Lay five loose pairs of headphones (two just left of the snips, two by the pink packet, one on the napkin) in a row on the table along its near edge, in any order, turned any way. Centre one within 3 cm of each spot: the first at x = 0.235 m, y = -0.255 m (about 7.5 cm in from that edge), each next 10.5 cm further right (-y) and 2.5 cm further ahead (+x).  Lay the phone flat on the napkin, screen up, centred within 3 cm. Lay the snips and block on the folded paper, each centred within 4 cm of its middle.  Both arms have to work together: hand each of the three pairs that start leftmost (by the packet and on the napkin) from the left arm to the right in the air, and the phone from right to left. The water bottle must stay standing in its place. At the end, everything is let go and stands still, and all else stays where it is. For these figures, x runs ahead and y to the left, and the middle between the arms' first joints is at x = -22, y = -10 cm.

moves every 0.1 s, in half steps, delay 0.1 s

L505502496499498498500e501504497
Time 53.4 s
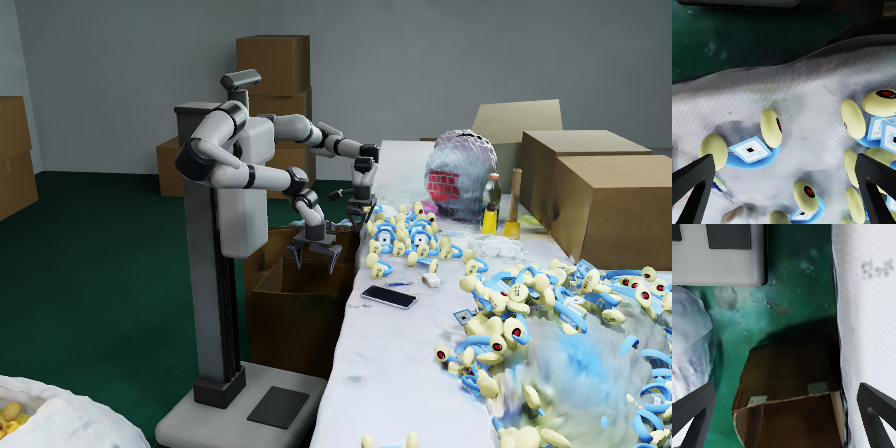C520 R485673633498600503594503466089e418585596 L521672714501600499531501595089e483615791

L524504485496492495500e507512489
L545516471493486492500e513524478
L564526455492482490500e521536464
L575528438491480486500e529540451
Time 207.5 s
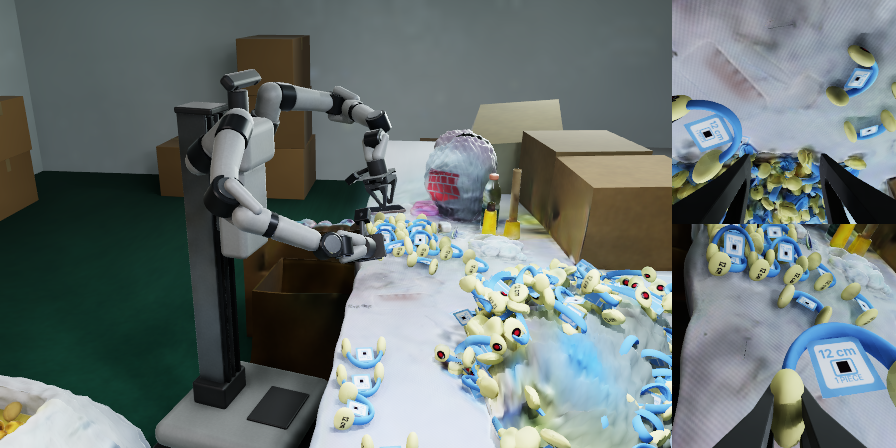C520 R530671647550541576586475456013e431608598 L538643683526596490549496587043e500580769

R426604323501572532500e441486490
R416588314502582529500e442482492
R405582320495568527500e449480494
R436550408494530517500e473490497
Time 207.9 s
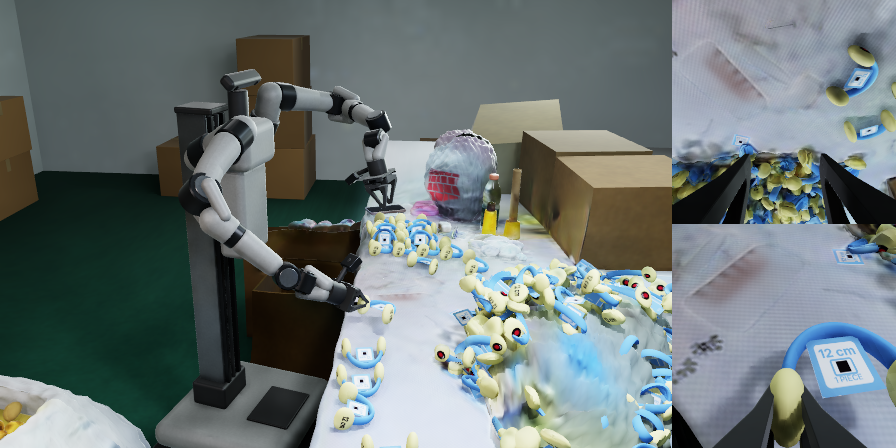C520 R516692608574553542553493416013e419606595 L538643683526596490549496587043e500580769

R490506489501506502500
R512490510
R508494499
R506494498
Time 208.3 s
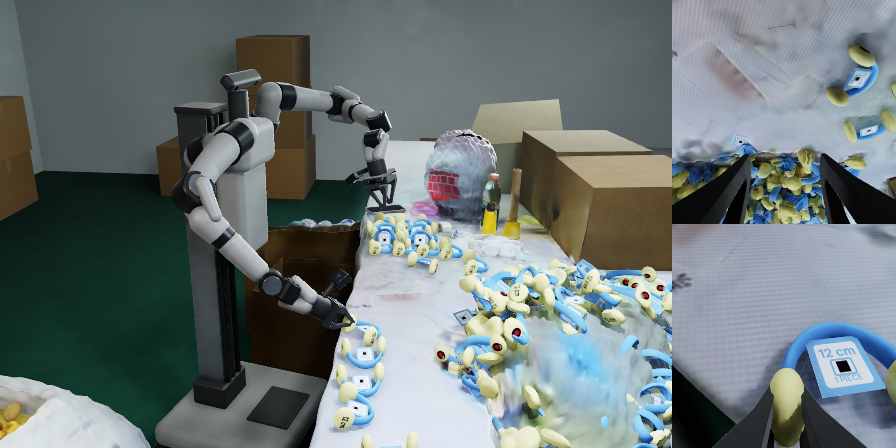C520 R510697602573558535547494412013e415605595 L538643683526596490549496587043e500580769

R506494498
R506496498
R504498499
hold
hold
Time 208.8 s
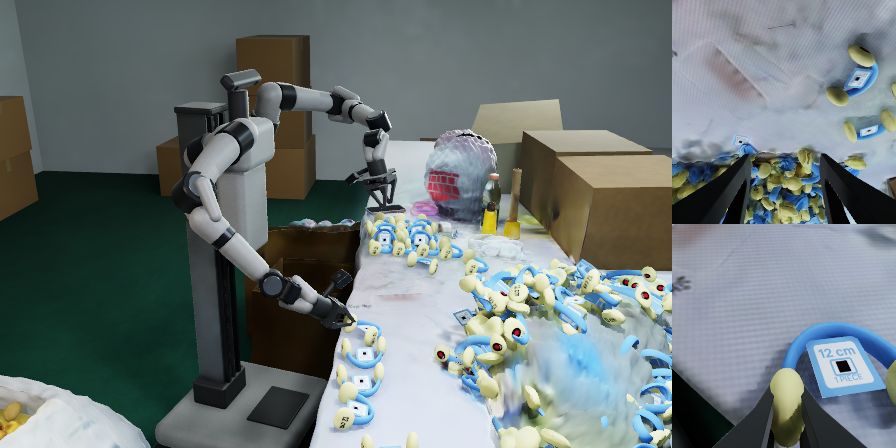C520 R510696602574558535546495412013e415605595 L538643683526596490549496587043e500580769

hold
R502508499
R503514501
R503514501
R499512503
R496508501498500501531
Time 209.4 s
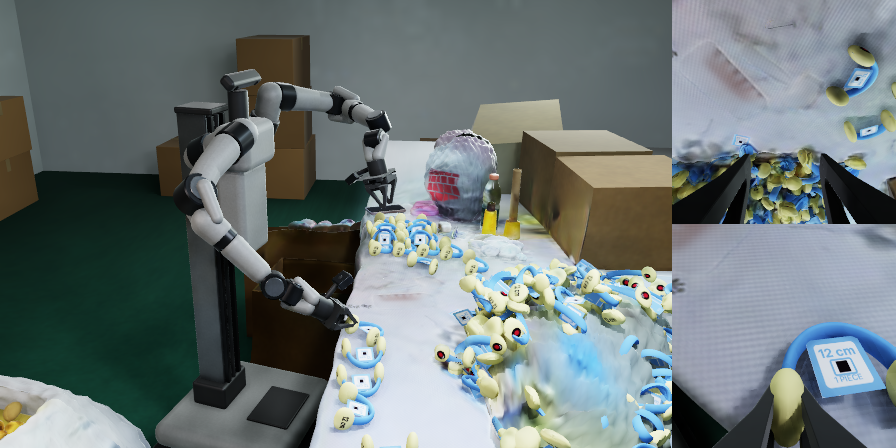C520 R512697602574557535546495411013e416607595 L538643683526596490549496587043e500580769

R497504499498500501531
R498504501500500500520
R496504501
R496504501
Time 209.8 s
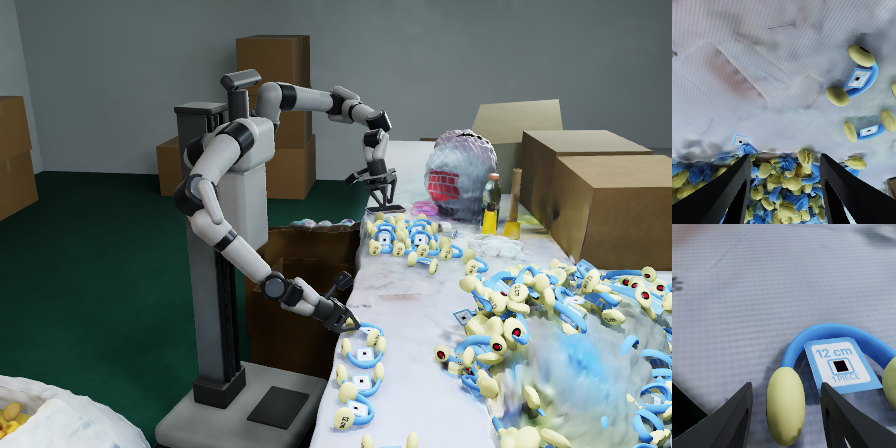C520 R512698602574557534546494411043e416607595 L538643683526596490549496587043e500580769

hold
hold
R492478496
R485454493
R477426489
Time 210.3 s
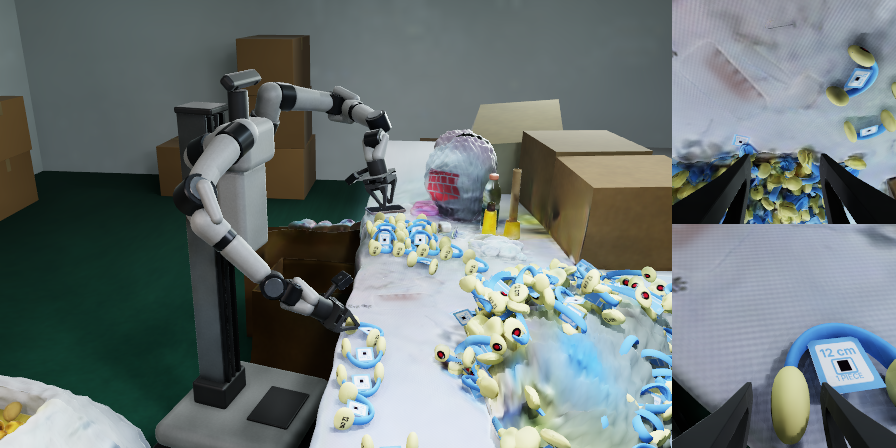C520 R511697602574557535546495411043e415605595 L538643683526596490549496587043e500580769

R477406479
R480416480
R481436484
R487468494
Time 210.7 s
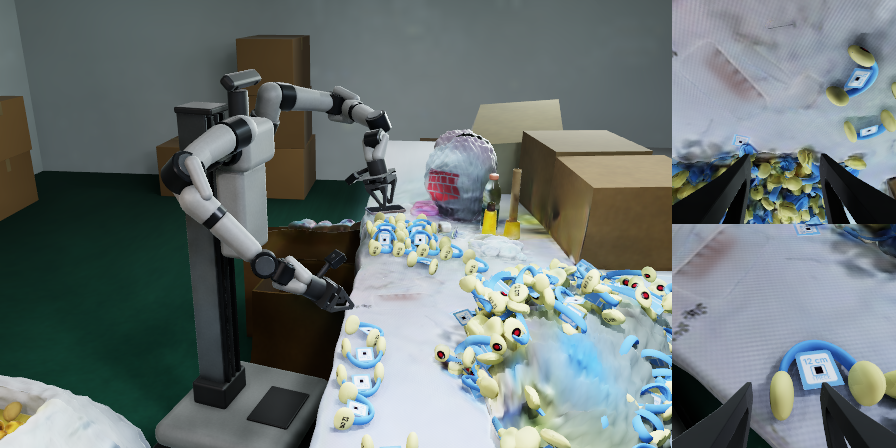C520 R507681599575556534545493411043e410593594 L538643683526596490549496587043e500580769

R493490498
hold
R497500503
R497500503
R497500503
hold
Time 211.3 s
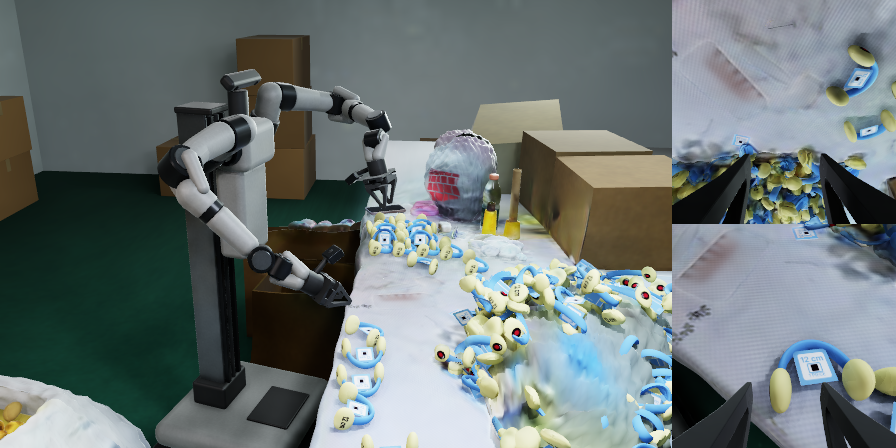C520 R506678599575556534546494411043e409590595 L538643683526596490549496587043e500580769

hold
hold
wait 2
L506502498499496503500e503502497
L526506495495486504500e507508491
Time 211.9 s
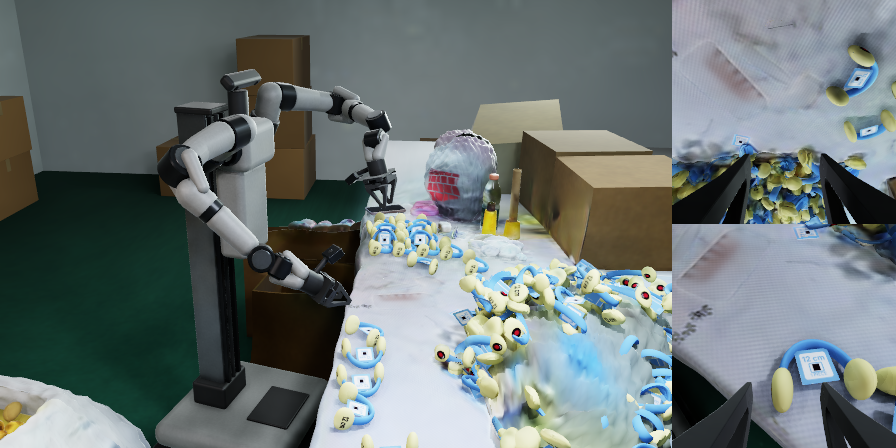C520 R506678599575557535546494411043e409589595 L538643683525596490549497587043e500581768

L554516491492470507500e513518484
L584528490489452510500e521530475
L593546493488442515500e524540468
L598560500488436519500e525548463
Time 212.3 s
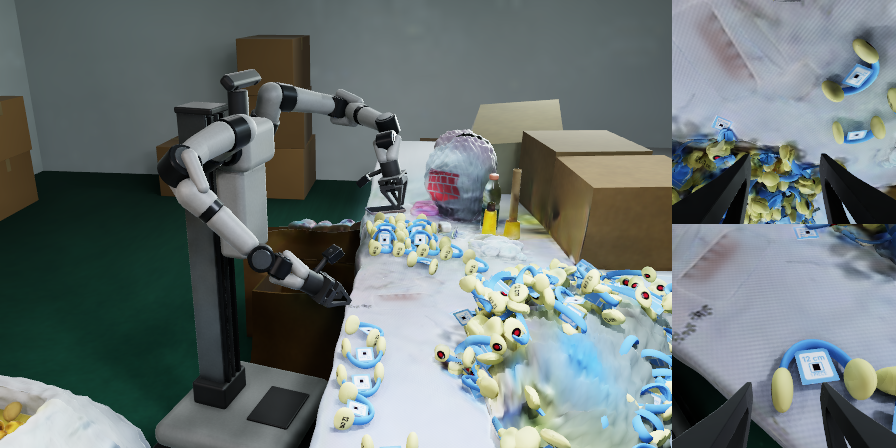C520 R506678599575557535546494411043e409589595 L550645681524596489528504596043e503584765

L600572510488430524500e525552459
L592584519490424525500e522554456
L579598528493424528500e519556454
L559604533495428532500e515556454
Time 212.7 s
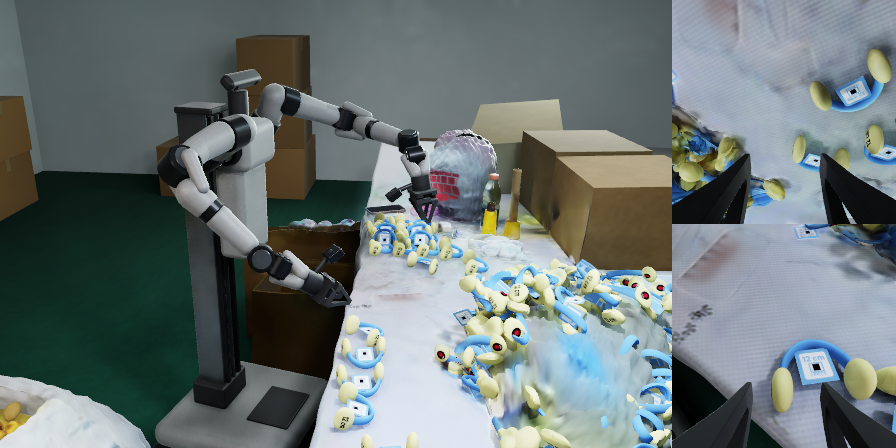C520 R506678599575557535546494411043e409589595 L570658684515599491477512596043e507593757

L542606540497432531500e511552455
L522604541500438530500e507544461
L506592534502448527500e505538466
L499572526501462521500e503530473
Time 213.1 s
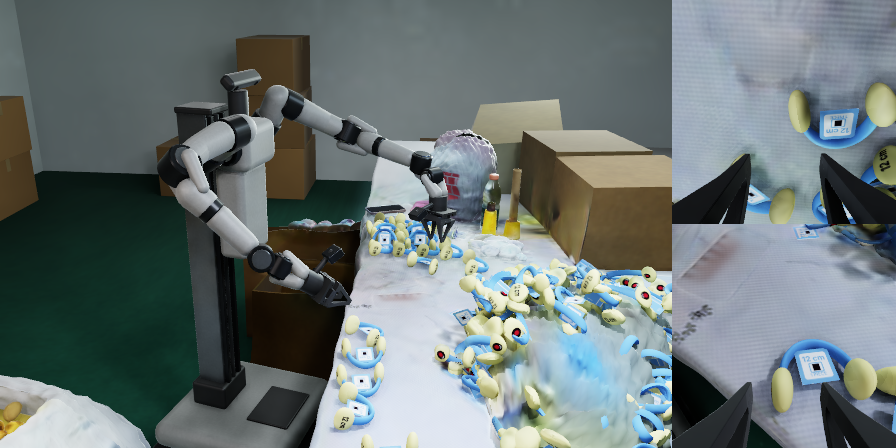C520 R506678599575557535546494411043e409589595 L578676692499600492435505575043e509602749

L495546517502476512500e501518485
L496522508502490506500e500508494
L498510505
L500508506
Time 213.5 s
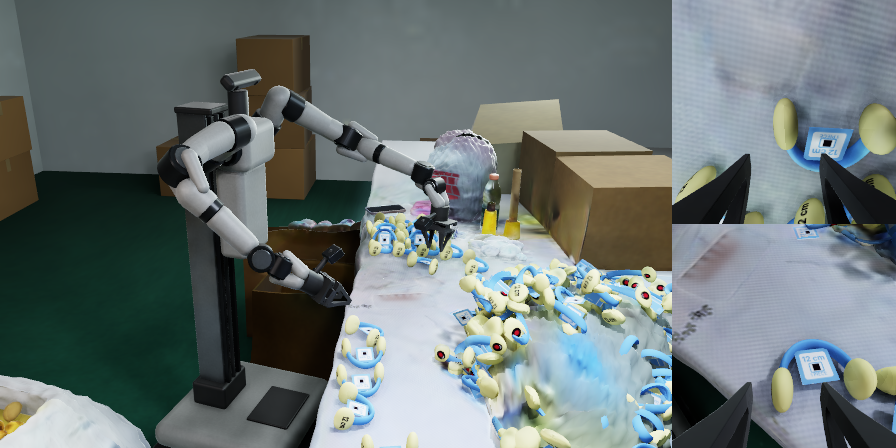C520 R506678599575557535546494411043e409589595 L578683694493599492425500566043e509605746

L501508508
L499508509
L499508509
L500506506
L500506504
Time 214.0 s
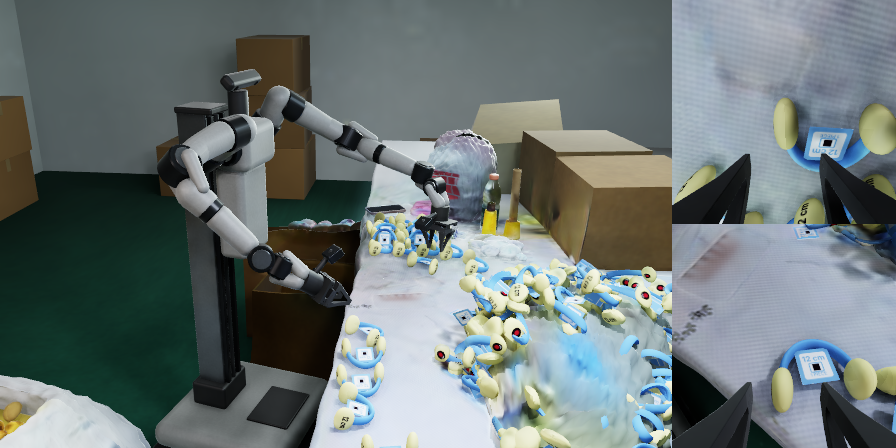C520 R506678599575557535546494411043e409589595 L578683694493599492425500566043e509605746

hold
hold
hold
hold
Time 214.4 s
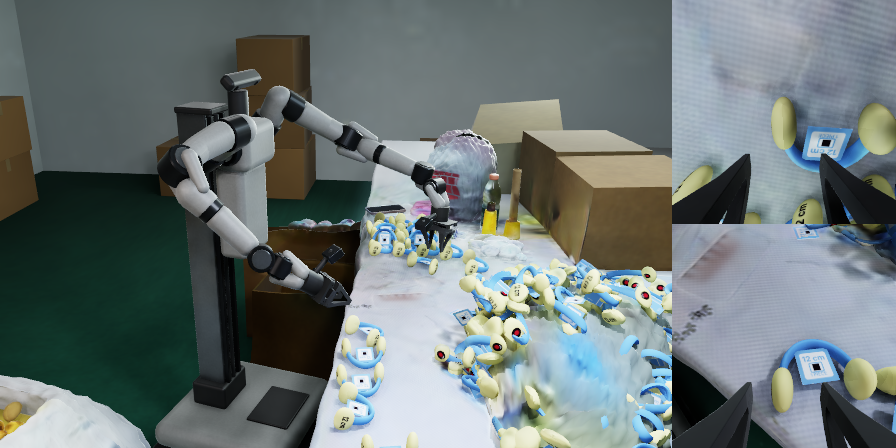C520 R506678599575557535546494411043e409589595 L578684694492599493424499565043e509605746

L499520498503494501500
L499542498504490500500
L499552496504490500500
L498544494503494501500
L502522495
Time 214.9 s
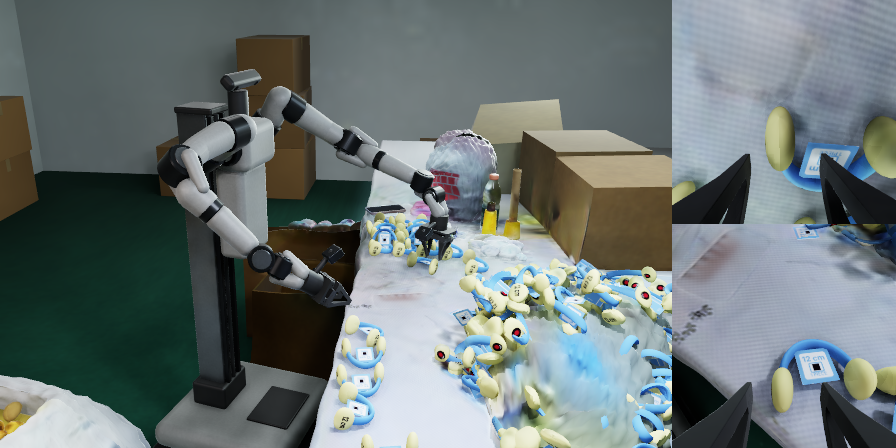C520 R506678599575557535546494411043e409589595 L577692694491600496421496562043e509608743

L502516495
L503516497
L501520497
L499518498
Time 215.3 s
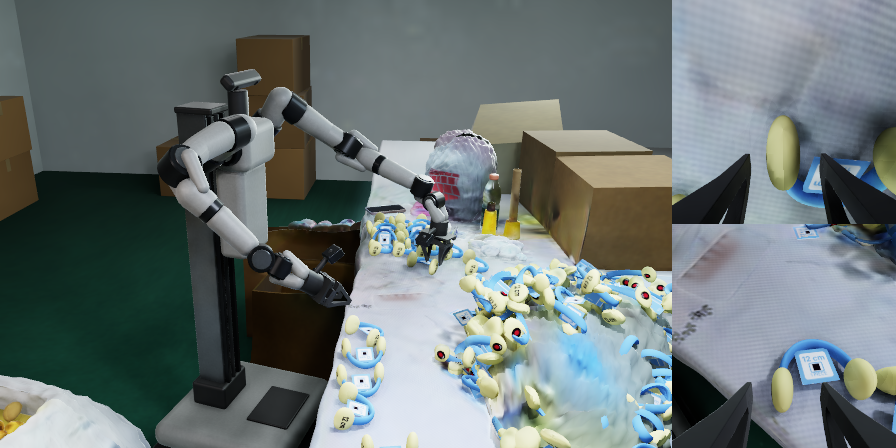C520 R506678599575557535546494411043e409589595 L578696694491600496421495560043e509610740

L500512496
L503508497
L503508497
L502510499
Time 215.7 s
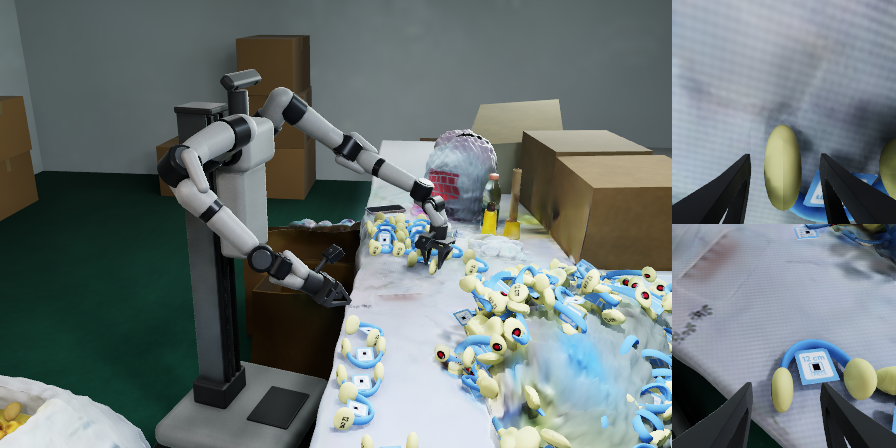C520 R506678599575557535546494411043e409589595 L577698694491600496421495561043e509612739

L501508497
L501504497499500498495
L501502497499500498495
L502502499499500498494
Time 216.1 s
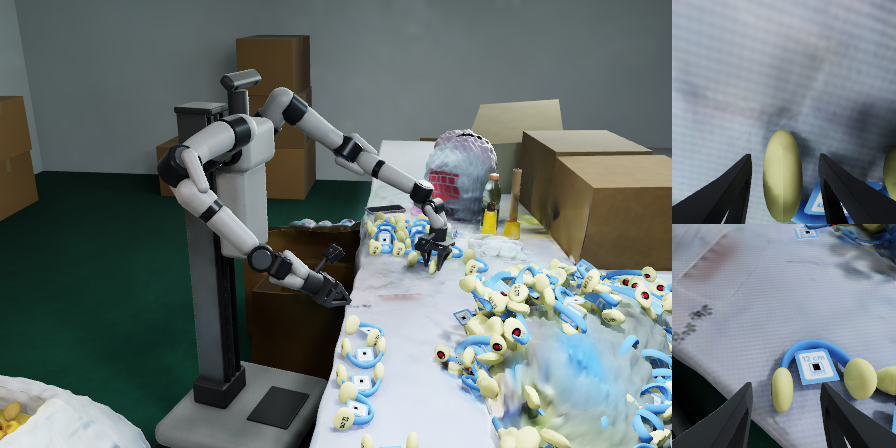C520 R506678599575557535546494411043e409589595 L577700694491600496421495561040e509613738

L503500497
hold
hold
hold
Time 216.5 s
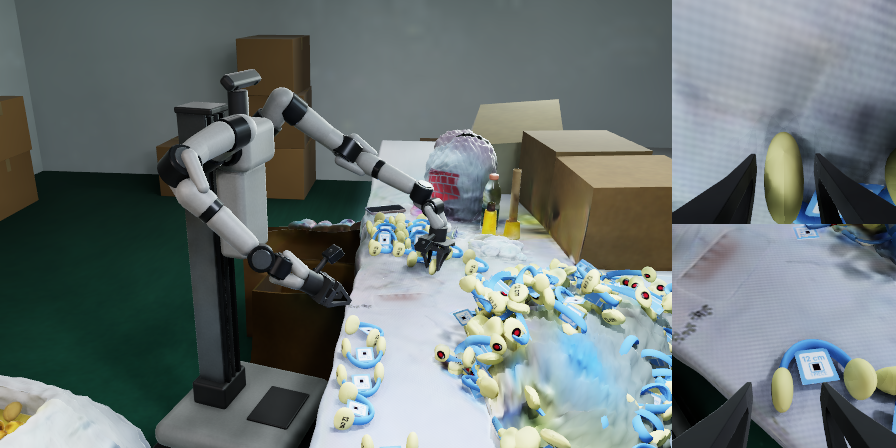C520 R506678599575557535546494411043e409589595 L577700693491600496421496561036e509613738

hold
hold
L501500502500500500495
L501500502500500500495
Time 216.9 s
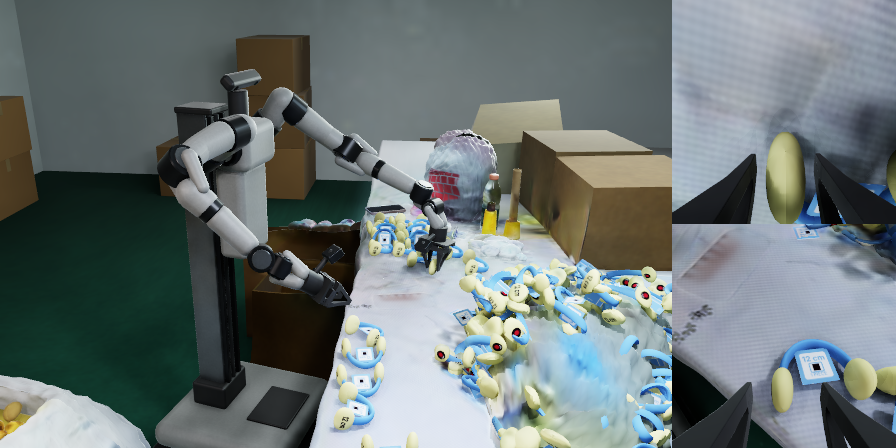C520 R506678599575557535546494411043e409589595 L577700693492600496421496561035e509613738

L501500502500500500490
L501500502500500500490
L501500502500500500490
L500500500500500500490
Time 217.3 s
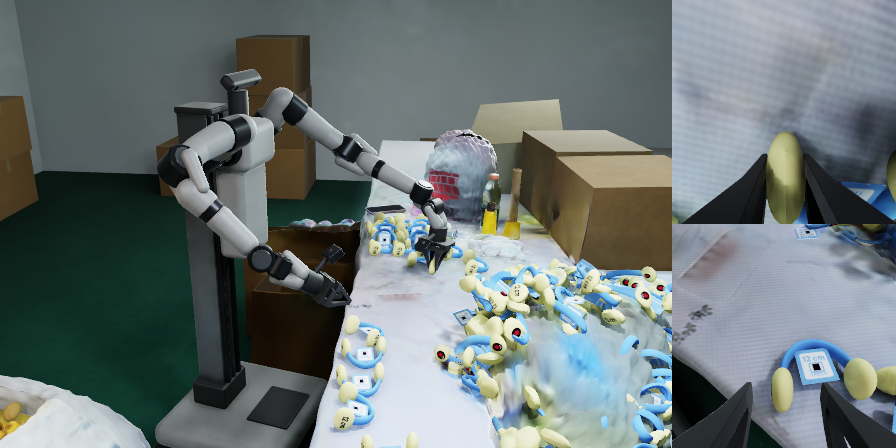C520 R506678599575557535546494411043e409589595 L577700693492600496421496561021e509613738

L500500500500500500490
L500500500500500500493
L500500500500500500494
L500500500500500500495
